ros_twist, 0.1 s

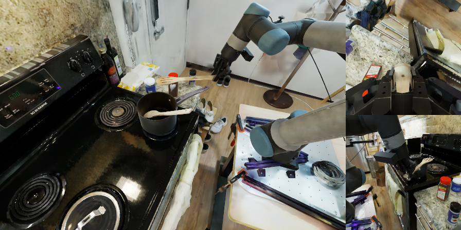R 391 -109 385, 31 15 -94, -53 85 -4, 24. Camera 315 551 845, 26 -59 -76, -91 -41 0

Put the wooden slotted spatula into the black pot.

twist: {linear: {x: -0.009, y: 0.240, z: 0.111}, angular: {x: -0.16, y: 0.65, z: -0.10}}
gripper: {position: 0.000}
